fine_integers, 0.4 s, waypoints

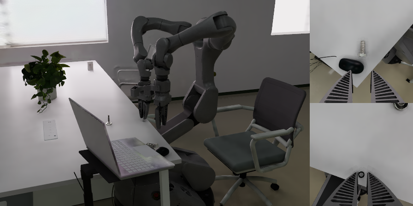R 378 -62 32, 5 2 -100, 35 -94 0, 23. L 414 343 152, 0 0 -100, -77 -64 0, 46. Camera 964 1745 817, -32 -88 -34, -94 34 0
37796,-6243,3240,-30810,-5590,-867,2293,41382,34328,15179,28429,-13271,29,4583

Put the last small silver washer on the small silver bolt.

38156,-5732,1573,-30790,-5649,-843,2308,41368,34334,15173,28430,-13261,27,4656
